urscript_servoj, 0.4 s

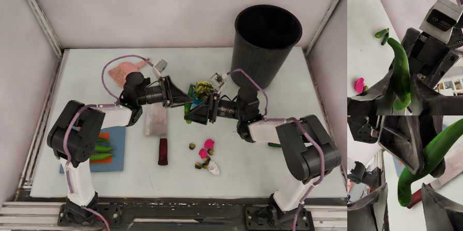R joints 21 99 40 53 -56 39, 303 -23 172, 21 98 -5, 70 -19 -69, 46. L joints -25 110 56 48 52 -62, 351 -23 187, 23 -97 -5, -38 -14 92, 19. Camera -174 6 968, 51 3 -86, 2 -100 -2
servoj([0.3712, 1.7249, 0.7014, 0.9254, -0.9844, 0.6890]) # right
rq_move(113) # right
servoj([-0.4337, 1.9242, 0.9825, 0.8333, 0.9018, -1.0799]) # left
rq_move(196) # left

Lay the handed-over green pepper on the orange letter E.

servoj([0.2772, 1.6081, 0.7142, 0.6173, -1.0936, 0.4914]) # right
rq_move(115) # right
servoj([-0.3644, 1.8511, 0.9596, 0.6743, 1.0037, -0.9436]) # left
rq_move(235) # left
